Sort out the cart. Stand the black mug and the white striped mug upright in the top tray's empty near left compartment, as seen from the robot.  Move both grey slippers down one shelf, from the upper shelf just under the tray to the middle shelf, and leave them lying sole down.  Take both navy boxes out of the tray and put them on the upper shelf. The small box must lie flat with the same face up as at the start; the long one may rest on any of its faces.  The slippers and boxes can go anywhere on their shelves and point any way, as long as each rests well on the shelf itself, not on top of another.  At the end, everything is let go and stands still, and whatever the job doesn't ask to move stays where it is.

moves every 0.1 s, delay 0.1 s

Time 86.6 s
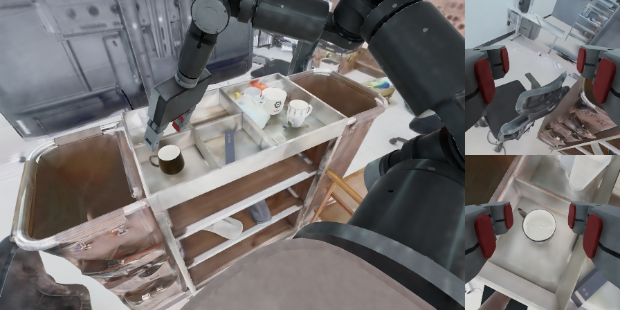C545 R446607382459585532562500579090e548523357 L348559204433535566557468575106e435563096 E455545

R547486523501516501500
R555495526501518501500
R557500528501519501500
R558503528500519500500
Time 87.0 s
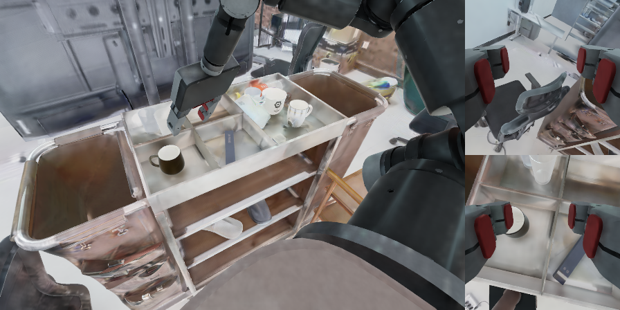C545 R469602393468584543581501558090e560519357 L348559204434535566557468575106e435563096 E455545

R558505527500519500500
R557505527501518500500
R558505528501518500500e527508503
R558504528501518501500e526509503
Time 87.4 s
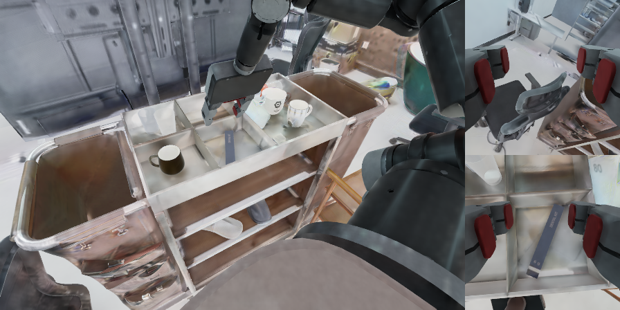C545 R495605406483584552595500532090e572519357 L348559204434535566557468575106e435563096 E455545

R559503528501518501500
R558501527501518500518
R557500528502518500518
R557499528502517500505
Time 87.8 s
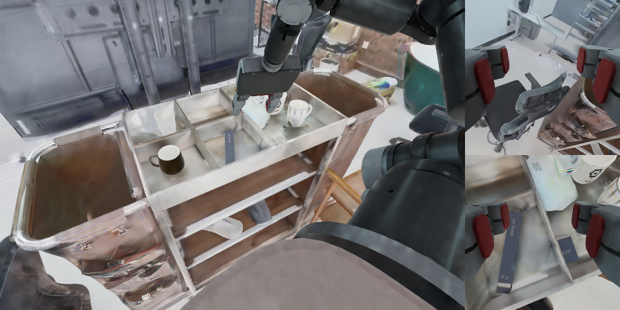C545 R517606416495583556600500509103e582522357 L348559204434535566557468575106e435563096 E455545

R557498528502517500500
R557497528503517500500
R557496528503516500500
R550496525502514500500
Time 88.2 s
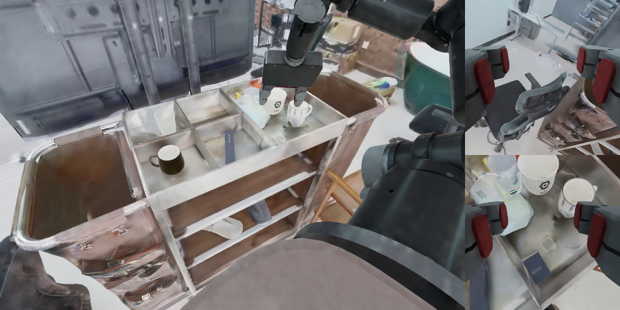C545 R542605429510581558599500483106e590525356 L348559204434535566557468575106e435563096 E455545

R543496520502512500500
R531496515502509499500
R521497510501506499500
R510499505e502505501
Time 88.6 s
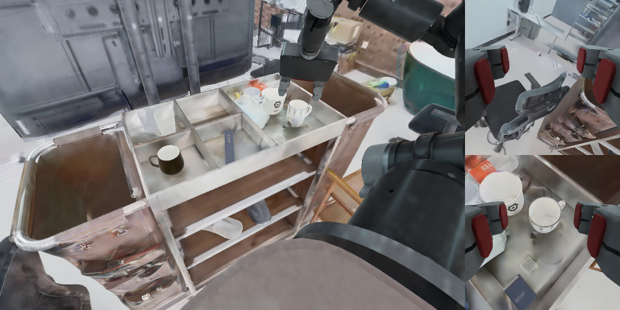C545 R559603437520579558594500467106e594527355 L348559204434535566557468575106e435563096 E455545

R502500501e501505502
hold
hold
hold
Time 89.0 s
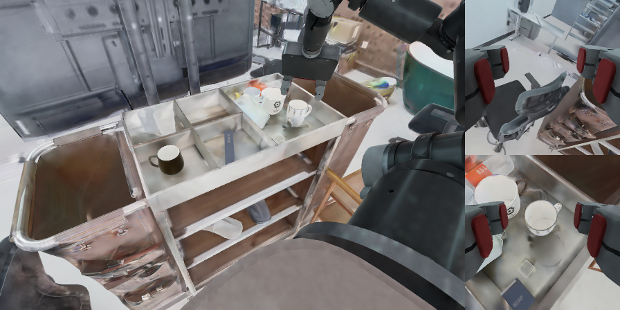C545 R560603438521579558594500466106e594528356 L348559204434535566557468575106e435563096 E455545

R500512501498500501492
R500524502497500502492
R502533504497500501500
R504539507497500501500
R505534510
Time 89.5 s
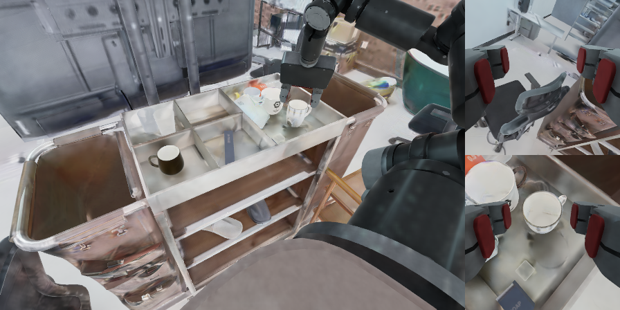C545 R560616441519581555594501467097e595532357 L348559204434535566557468575106e435563096 E455545

R506527512
R505521511
R505516509
R503508504500500500460
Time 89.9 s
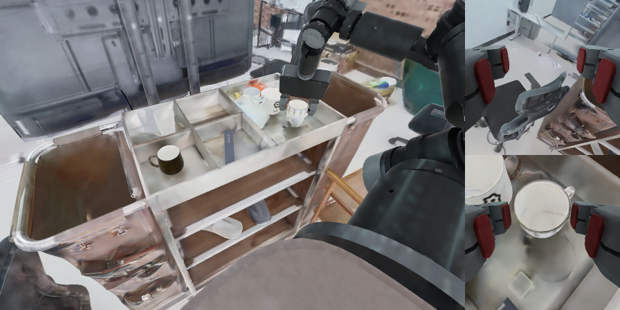C545 R562626445519582554594501466097e595535358 L348559204434535566557468575106e435563096 E455545

R501502500500500500460
R500499500500501500460
R500499500500500500460
R500499500500500500460
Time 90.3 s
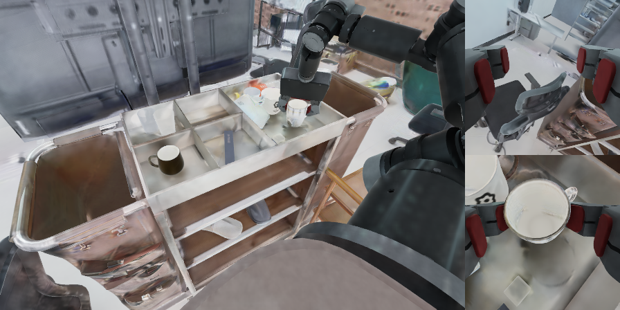C545 R563627445519582554594501466062e595535358 L348559204434535566557468575106e435563096 E455545

R500500500500500500460
R499489500
R500477500
R499462501501500499490
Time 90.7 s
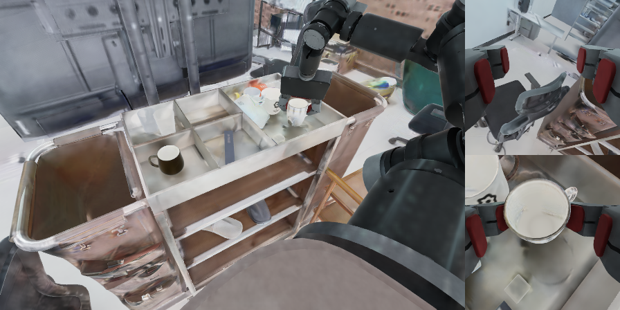C545 R564623445519582554594500466062e595534358 L348559204434535566557468575106e435563096 E455545

R499451501502500499490
R499453501503500500490
R499459501503500500490
R499470501
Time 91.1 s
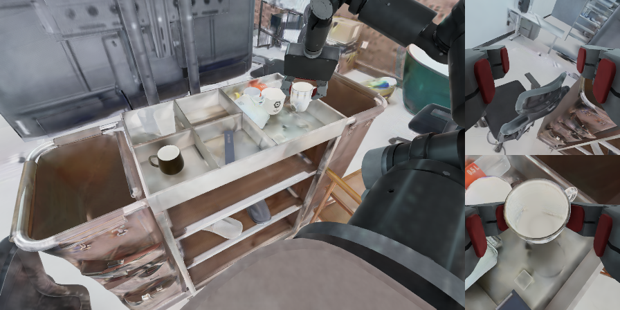C545 R564606445520580556594500466062e594530357 L348559204434535566557468575106e435563096 E455545

R499480501502500499490
R499490500
R499497500
hold
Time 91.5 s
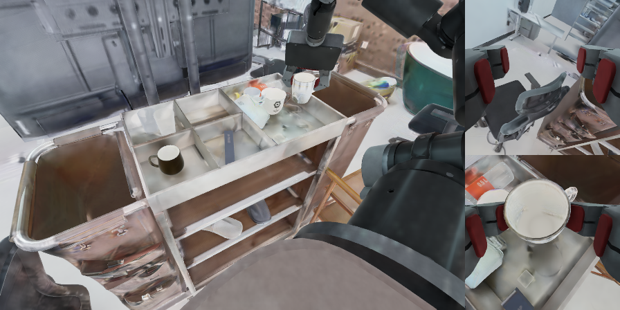C545 R564598445521579558594500466062e593527356 L348559204434535566557468575106e435563096 E455545

hold
R489500492500497500490
R479501484500494500490
R465502473501490500490
R455503465501487500490
